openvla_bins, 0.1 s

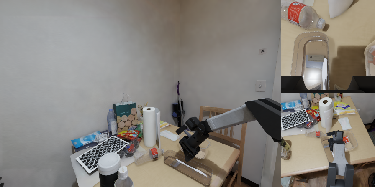R 274 377 641, -41 79 47, 70 -6 71, 28. Camera 525, -4 -99 -14

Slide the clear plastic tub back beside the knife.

128 128 128 128 128 128 0
